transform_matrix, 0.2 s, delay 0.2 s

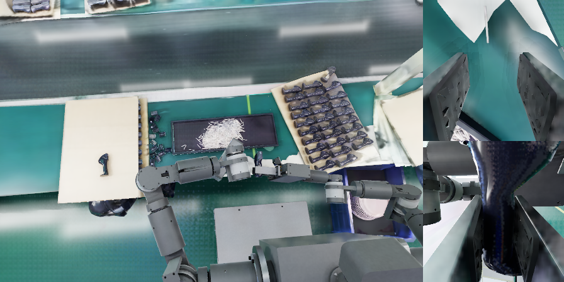R 313 117 193, 14 97 19, 2 19 -98, 17. L 374 231 32, 5 9 -99, -80 60 1, 32. Camera 168 293 1139, 27 -2 -96, -8 -100 0
right matrix: 0.990 0.023 0.136 0.313 -0.138 0.188 0.972 0.117 -0.003 -0.982 0.189 0.193; gripper: 0.017
left matrix: -0.593 -0.803 0.048 0.374 -0.799 0.595 0.089 0.231 -0.100 0.014 -0.995 0.032; gripper: 0.032

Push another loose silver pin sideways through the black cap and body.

right matrix: 0.991 0.024 0.135 0.313 -0.137 0.188 0.973 0.117 -0.003 -0.982 0.189 0.193; gripper: 0.000
left matrix: -0.576 -0.816 0.049 0.376 -0.812 0.577 0.088 0.230 -0.100 0.011 -0.995 0.029; gripper: 0.014
